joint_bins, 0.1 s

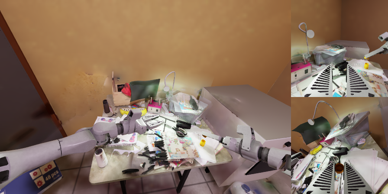R joints -84 -52 22 -106 79 -34 18, 511 -318 97, 73 50 -46, 19 -80 -56, 26. L joints 22 56 62 -103 -50 -6 -14, 564 -45 148, 51 -83 -21, -85 -52 1, 43. Base. Camera 49 31 648, 83 1 -55, 3 -100 2

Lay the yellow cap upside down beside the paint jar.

124 127 129 124 122 131 125 33 129 130 127 126 127 129 132 94 128 128 128
